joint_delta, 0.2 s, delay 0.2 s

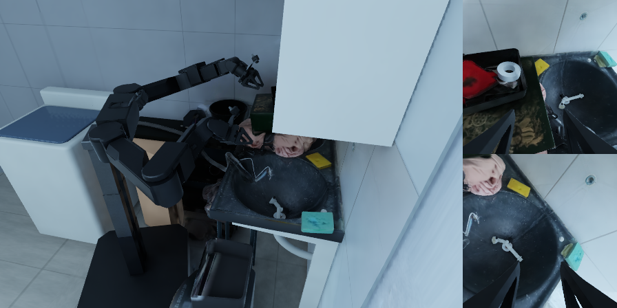R joints -98 55 90 -120 -60 -34 62, 501 -217 259, 85 7 -52, 35 -81 47, 44. L joints 91 -37 -65 79 87 9 -55, 629 152 338, 69 -51 -51, -55 -83 9, 54. Camera 316 -1114 826, 11 82 -56, 99 -14 0

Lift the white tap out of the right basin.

R531481537585498590464499 L453472521561520446553499
